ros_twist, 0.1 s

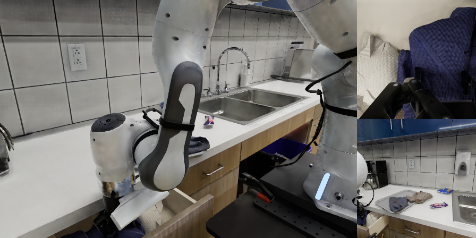R 365 419 -103, 15 -10 -98, -8 99 -11, 53. Camera -122 649 397, 71 -63 -32, -67 -75 0

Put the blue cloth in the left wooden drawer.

twist: {linear: {x: 0.000, y: 0.000, z: 0.000}, angular: {x: 0.00, y: 0.00, z: 0.00}}
gripper: {position: 0.013}
